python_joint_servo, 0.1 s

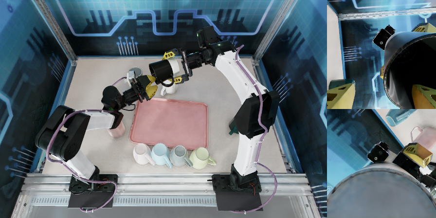R joints 19 115 113 -53 -64 80, 390 -13 295, -5 93 -36, -66 -30 -69, 78. L joints -22 97 37 71 38 -94, 358 43 241, 48 -87 13, -11 9 99, 61. Camera -115 0 850, 50 1 -87, 0 -100 -1
right.servo_j([0.331, 2.011, 1.977, -0.927, -1.109, 1.401])
right.gripper.move(0.078)
left.servo_j([-0.387, 1.700, 0.650, 1.237, 0.668, -1.638])
left.gripper.move(0.061)

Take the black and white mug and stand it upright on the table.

right.gripper.move(0.051)
left.servo_j([-0.406, 1.722, 0.711, 1.194, 0.615, -1.638])
left.gripper.move(0.060)
